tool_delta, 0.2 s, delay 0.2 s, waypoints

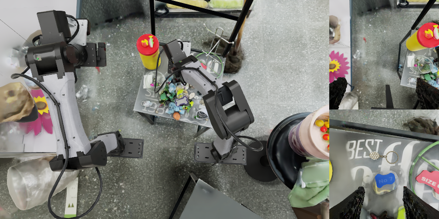R 40 935 393, 3 89 45, 100 0 -8, 54. L -258 664 319, 1 89 46, 100 1 -3, 94. Camera 982, -3 98 21, 100 3 0

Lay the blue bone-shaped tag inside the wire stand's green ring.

R501499500501500499498 L500500500
